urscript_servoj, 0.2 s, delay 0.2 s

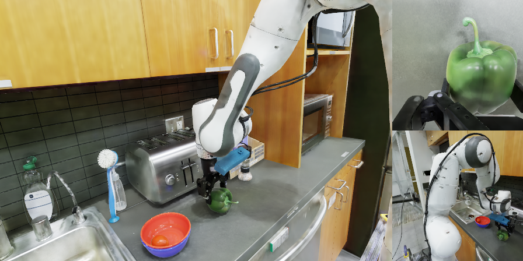R joints -2 13 3 -139 -12 152 9, 492 4 44, 0 -9 -100, -3 100 -9, 74. Camera 25 478 470, 73 -63 -26, -67 -74 -8
servoj([-0.0356, 0.2321, 0.0585, -2.4207, -0.2173, 2.6496, 0.1611])
rq_move(37)

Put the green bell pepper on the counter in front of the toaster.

servoj([-0.0283, 0.2327, 0.0557, -2.4199, -0.2200, 2.6496, 0.1753])
rq_move(155)
